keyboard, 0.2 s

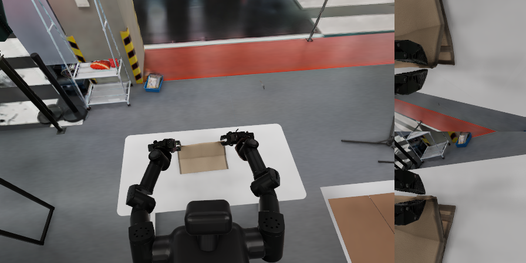R 148 1296 810, -40 83 39, 11 46 -88, 9. L -136 1296 773, 35 81 47, -11 -46 88, 9. Camera 1392, -1 82 57, 100 1 0

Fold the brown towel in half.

R> a1 f5 w3 x9 L> f5 w2 x9
